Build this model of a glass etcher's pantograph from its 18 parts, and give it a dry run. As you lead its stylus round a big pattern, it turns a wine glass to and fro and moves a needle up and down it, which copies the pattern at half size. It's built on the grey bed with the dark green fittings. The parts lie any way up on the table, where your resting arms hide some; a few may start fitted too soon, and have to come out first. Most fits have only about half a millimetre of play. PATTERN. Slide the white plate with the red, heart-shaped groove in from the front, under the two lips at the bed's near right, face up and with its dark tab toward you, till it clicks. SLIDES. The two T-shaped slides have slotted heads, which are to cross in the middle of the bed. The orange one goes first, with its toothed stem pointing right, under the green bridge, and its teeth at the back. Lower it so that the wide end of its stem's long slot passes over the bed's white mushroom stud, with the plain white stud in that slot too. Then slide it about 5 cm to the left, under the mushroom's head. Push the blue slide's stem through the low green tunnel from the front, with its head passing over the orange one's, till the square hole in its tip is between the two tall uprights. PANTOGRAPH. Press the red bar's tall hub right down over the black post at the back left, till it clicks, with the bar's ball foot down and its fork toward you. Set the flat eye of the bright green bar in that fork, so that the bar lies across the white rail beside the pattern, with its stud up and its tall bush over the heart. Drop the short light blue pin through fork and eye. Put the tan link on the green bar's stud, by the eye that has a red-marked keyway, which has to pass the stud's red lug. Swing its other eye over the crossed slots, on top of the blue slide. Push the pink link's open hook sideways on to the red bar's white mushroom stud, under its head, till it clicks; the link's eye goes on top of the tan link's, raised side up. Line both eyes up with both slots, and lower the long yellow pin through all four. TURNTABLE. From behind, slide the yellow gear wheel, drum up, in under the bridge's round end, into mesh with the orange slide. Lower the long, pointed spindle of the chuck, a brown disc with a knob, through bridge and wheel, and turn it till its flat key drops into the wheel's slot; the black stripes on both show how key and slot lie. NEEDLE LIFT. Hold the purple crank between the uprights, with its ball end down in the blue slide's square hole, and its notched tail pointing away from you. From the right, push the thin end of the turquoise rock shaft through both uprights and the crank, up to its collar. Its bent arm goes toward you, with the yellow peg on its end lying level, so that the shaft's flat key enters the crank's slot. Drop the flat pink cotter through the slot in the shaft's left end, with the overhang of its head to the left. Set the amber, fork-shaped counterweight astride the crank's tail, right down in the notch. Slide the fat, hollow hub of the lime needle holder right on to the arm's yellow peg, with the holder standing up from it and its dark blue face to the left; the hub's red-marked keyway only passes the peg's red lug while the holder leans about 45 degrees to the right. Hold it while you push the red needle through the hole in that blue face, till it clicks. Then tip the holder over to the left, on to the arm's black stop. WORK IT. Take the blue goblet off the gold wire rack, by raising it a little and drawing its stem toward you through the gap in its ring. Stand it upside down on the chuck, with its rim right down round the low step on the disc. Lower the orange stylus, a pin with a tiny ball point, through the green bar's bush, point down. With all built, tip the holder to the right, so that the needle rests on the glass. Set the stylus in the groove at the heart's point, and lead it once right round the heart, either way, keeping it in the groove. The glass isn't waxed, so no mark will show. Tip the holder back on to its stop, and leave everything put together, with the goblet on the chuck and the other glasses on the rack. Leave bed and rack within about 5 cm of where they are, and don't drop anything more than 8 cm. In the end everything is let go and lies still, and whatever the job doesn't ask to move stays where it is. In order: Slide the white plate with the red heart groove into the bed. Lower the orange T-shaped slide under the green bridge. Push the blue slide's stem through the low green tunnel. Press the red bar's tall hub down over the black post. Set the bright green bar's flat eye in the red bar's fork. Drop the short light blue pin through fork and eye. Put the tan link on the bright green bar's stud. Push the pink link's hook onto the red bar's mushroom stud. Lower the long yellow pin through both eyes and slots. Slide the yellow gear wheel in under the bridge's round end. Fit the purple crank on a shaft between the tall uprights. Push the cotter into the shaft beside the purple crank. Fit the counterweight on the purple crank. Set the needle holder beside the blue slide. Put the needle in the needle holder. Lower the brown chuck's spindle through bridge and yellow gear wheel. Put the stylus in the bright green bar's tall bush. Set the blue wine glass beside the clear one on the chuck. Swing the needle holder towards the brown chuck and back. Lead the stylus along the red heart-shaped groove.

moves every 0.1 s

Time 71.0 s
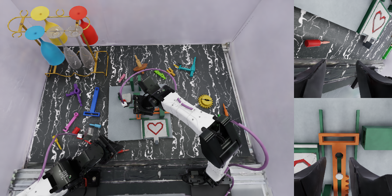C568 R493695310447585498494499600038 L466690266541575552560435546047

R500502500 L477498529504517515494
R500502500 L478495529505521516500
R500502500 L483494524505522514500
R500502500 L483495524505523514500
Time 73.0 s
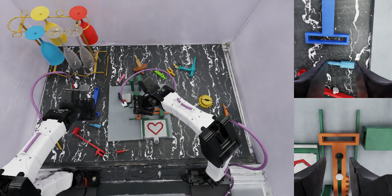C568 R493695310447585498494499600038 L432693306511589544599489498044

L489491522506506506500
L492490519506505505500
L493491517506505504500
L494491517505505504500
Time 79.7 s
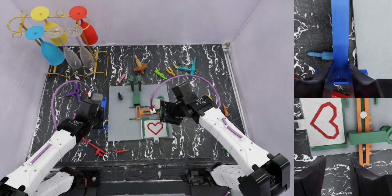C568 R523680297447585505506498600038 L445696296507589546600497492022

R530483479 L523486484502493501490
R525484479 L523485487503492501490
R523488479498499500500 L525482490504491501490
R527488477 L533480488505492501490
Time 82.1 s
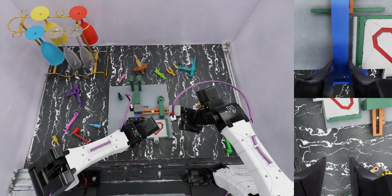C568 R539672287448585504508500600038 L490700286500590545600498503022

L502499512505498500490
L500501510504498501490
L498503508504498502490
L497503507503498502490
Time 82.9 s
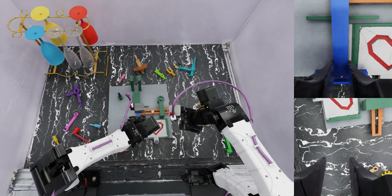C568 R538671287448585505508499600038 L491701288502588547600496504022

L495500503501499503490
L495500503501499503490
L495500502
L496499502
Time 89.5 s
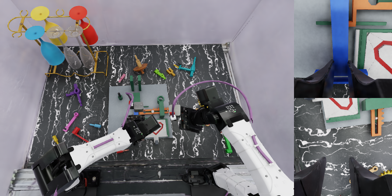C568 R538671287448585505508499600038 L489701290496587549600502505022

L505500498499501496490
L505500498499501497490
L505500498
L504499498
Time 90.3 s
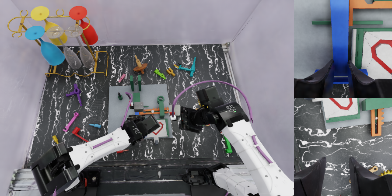C568 R538671287448585505508499600038 L490701289499588548600499504022

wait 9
L499499500499500500490
L500499501
L500499501498500499490
L501499501
L501499502
L502499503
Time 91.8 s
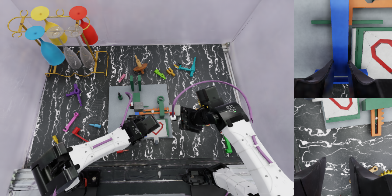C568 R538671287448585505508499600038 L490701289499588547600499504022

L502499504
L502499506
L502499508
L502499510
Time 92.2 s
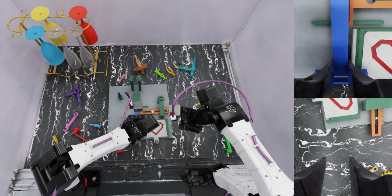C568 R538671287448585505508499600038 L489701290499589546600498505022

L502499511
L504499511
L504499512
L504499512
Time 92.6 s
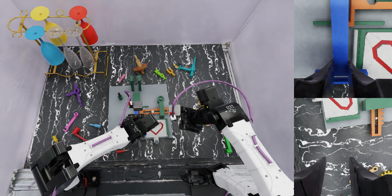C568 R538671287448585505508499600038 L489701290499589545600498505022

L504500512
L505500512
L505500512
L505500512
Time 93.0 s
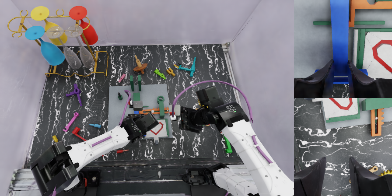C568 R538671287448585505508499600038 L489701290499590544600499504022

L505500511
L505501511503501499490
L505499511504500498490
L505499510504500498490
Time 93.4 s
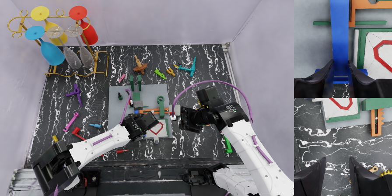C568 R538671287448585505508499600038 L489701290499590543600500504022

L505498511504500498490
L505498511505500498490
L505498511505500498490
L505498510505500498490
L505498511505500498490
L505498510505500498490
L505498509504500498490
L504498508504500498490
L504498507504499498490
L504498506504499498490
L504497505504499498490
L503497505504499498490
L503497504503499498490
L504497504503499498490
L505497504503499498490
L506497504504499498490
L506497504504499498490
L506497504503499498490
L506497504503499498490
L506497504504499498490
L506497504503499498490
L506497504503499498490
L506497504503499498490
L506497504503499498490
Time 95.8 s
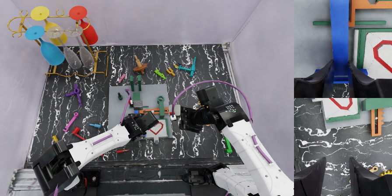C568 R538671287448585505508499600038 L489701290499591542600499504022

L505497504503499498490
L504497504503499499490
L504497505503499499490
L503497505503499499490
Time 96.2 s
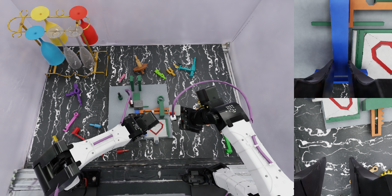C568 R538671287448585505508499600038 L490701291499590544600498505022

L502498504
L498498499
L498498498
L498498498
L498498498
L498498498
L498498498
L498499498
L498499498
L498499498
L498499498
L498499500500501500504
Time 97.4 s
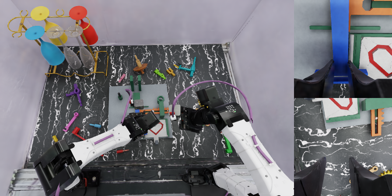C568 R538671287448585505508499600038 L490701292499589545600498506022

L498498502
L498498505
L498498507
L499498509
L499498512
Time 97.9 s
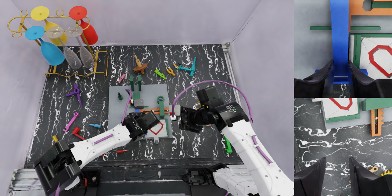C568 R538671287448585505508499600038 L490701292499589546600498506022

L499498517
L499499518
L499502518
L500503521
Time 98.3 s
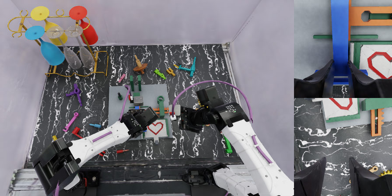C568 R538671287448585505508499600038 L490700295500589546600498505022

L500504525
L500504531
L500503536
L501502541503500499500
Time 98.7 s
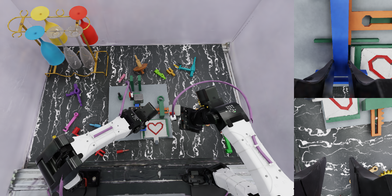C568 R538671287448585505508499600038 L489700298500591542600499504022

L501502542504500498500
L501501541505499499500
L501501539504499499500
L501501537504500499500
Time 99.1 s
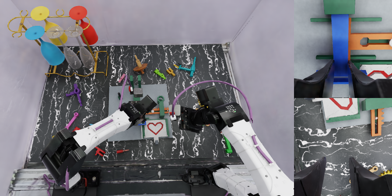C568 R538671287448585505508499600038 L489700306500590544600498504022

L501501534
L501501530
L501502525
L501502522
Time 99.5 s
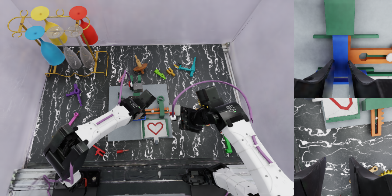C568 R538671287448585505508499600038 L489700312499589546600498504022

L501503520499501499500
L501503519
L501503519
L501503516
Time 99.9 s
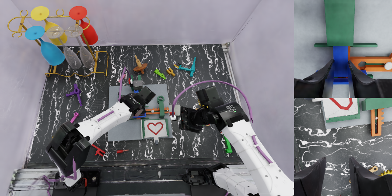C568 R538671287448585505508499600038 L489700316499589546600499505022

L501503513
L501503511
L501503508498501499500
L502503507498501498500
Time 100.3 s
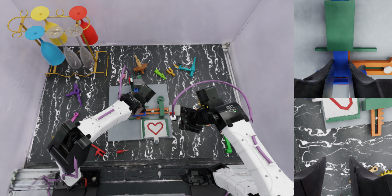C568 R538671287448585505508499600038 L488700317499588547600499505022

L501503506498501498500
L501503505498501498500
L502503505498501498500
L502503503
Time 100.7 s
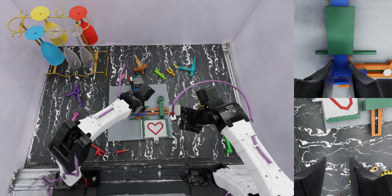C568 R538671287448585505508499600038 L488700319499588547600498505022

L502503500
L502503496
L502503494
L502503494
L502503494
L502503495
L501502497499501500490
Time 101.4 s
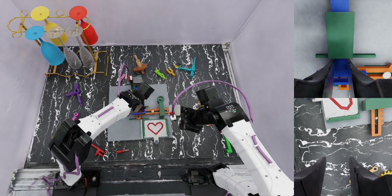C568 R538671287448585505508499600038 L488700320500588547600498505022

L500500500500500500490
L499500500500500500530
L500500500500500500530
L499500499500500500525
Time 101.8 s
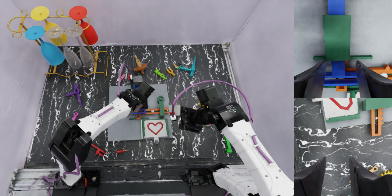C568 R538671287448585505508499600038 L490699322502587549600495505050

L496502496
L494503494497500503500
L493504493497500503500
L494504493497500503500
L494499493497500503500
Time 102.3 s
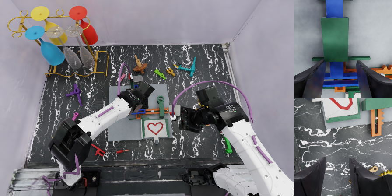C568 R538671287448585505508499600038 L490699322502587549600495505051

L494495492497500503500
L494487492497500502500
L496480494
L497477494
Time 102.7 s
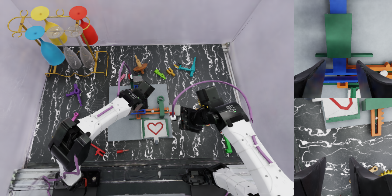C568 R538671287448585505508499600038 L489698321500588547600497505051

L498476494
L498482494
L498488494
L498493494
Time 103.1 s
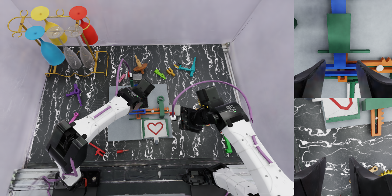C568 R538671287448585505508499600038 L489694321500588547600497505051

L498495495
L498494496
L499494497
L500495498
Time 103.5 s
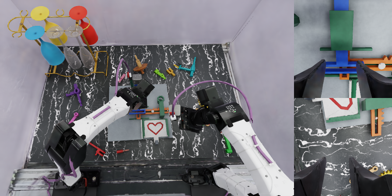C568 R538671287448585505508499600038 L488693320500589547600498505051

L501496499
hold
hold
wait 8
L493502498498501501495
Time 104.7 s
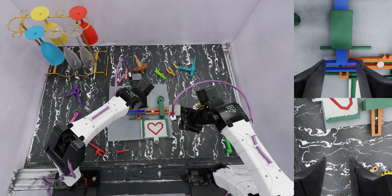C568 R538671287448585505508499600038 L488692320500588547600497505050

L486503495497503502495
L473505490493506503500
L459507485489509505500
L460509483489509505500
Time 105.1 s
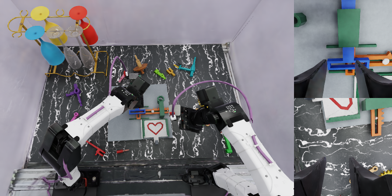C568 R538671287448585505508499600038 L483691319502590543600496503046

L457513479487511506500
L457516475486513507500
L451518472484515508500
L461515477487512507500
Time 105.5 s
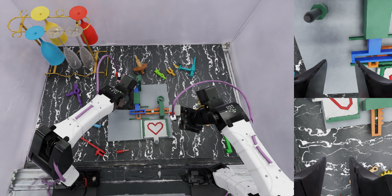C568 R538671287448585505508499600038 L471692316502594534600499496046

L460513477486513506500
L460513475485514506500
L453515470483515506500
L460514474486512506500
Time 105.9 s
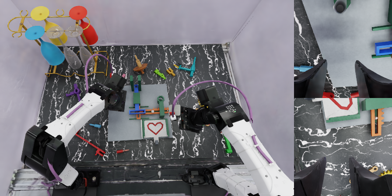C568 R538671287448585505508499600039 L461693313501597525599502489046

L460514473485513506500
L460513472484514505500
L453515469482516506500
L461513472485513505500
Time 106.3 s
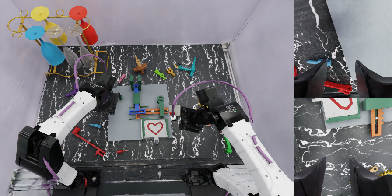C568 R538671287448585505508499600039 L450695309499599515598504481046

L460512471484513505500
L461512470484514504500
L454513467482515504500
L461512470484512504500
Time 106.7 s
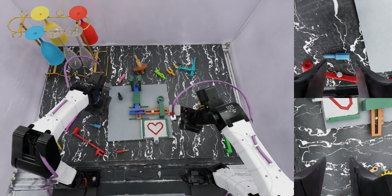C568 R538671287448585505508499600039 L439696306497600506596504473046

L461511469483513504500
L462510468483515504500
L458511466481515504500
L463511468483512504500
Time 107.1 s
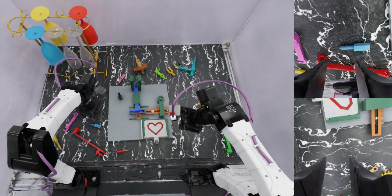C568 R538671287448585505508499600039 L429697302495600497594504465046

L467510470483512504500
L472511471484512503500
L472511471484511504500
L473512471484509504500
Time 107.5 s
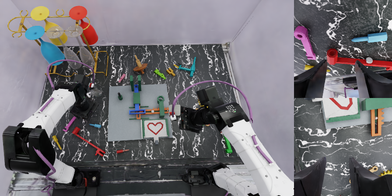C568 R538671287448585505508499600039 L422697299494599492591503458046

L476512472485508504500
L482512474486508503500
L484512475486507503500
L485512475486506503500
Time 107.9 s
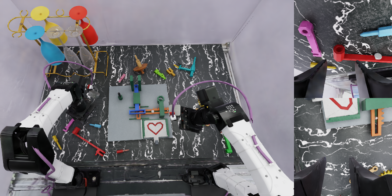C568 R538671287448585505508499600039 L418697298492599490589503455046

L485512475486506503500
L484513474485506503500
L484513474485506503500
L487513474486505502500
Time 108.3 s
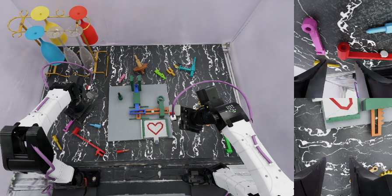C568 R538671287448585505508499600039 L415697297490599488588503453046

L490512475487504502500
L493512476487504502500
L494511477488503502500
L494511477488503501500
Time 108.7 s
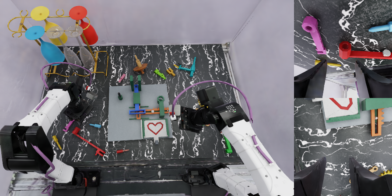C568 R538671287448585505508499600039 L414697297490599486588502452046

L495511477488503501500
L495510480489503501500
L497506486493502501500
L498501494497501501500
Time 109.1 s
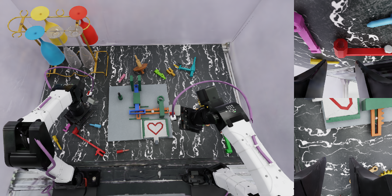C568 R538671287448585505508499600039 L413700291489597477586498450046

L499499498
hold
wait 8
L500502500
L498504499
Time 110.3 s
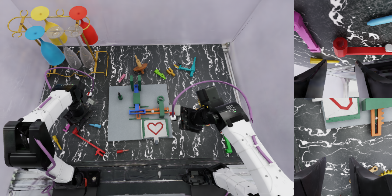C568 R538671287448585505508499600039 L413700291488596476586498449046

L498509499
L499513501
L500512504
L500513506
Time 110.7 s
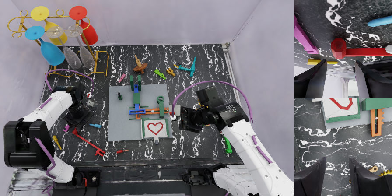C568 R538671287448585505508499600039 L413702289488596475587498450046

L500514506
L500515506
L500514505
L500515505
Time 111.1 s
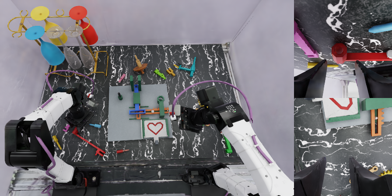C568 R538671287448585505508499600039 L413704290488596476587498450046

L500516505
L500514504
L500512504
L500509504
